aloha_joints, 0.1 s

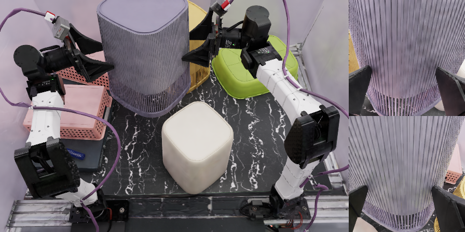R joints 19 102 96 10 -65 10, 389 -4 395, 11 99 2, 99 -11 -8, 92. L joints 16 85 71 43 84 -37, 356 234 398, 37 -93 5, -92 -36 11, 92. Camera -193 23 952, 52 2 -85, -1 -100 -3
[0.287, 1.476, 1.241, 0.759, 1.474, -0.642, 1.00, 0.323, 1.774, 1.679, 0.179, -1.130, 0.170, 1.00]

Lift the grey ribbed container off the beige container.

[0.230, 1.393, 1.068, 0.566, 1.495, -0.283, 1.00, 0.389, 1.783, 1.510, 0.310, -1.203, 0.069, 1.00]
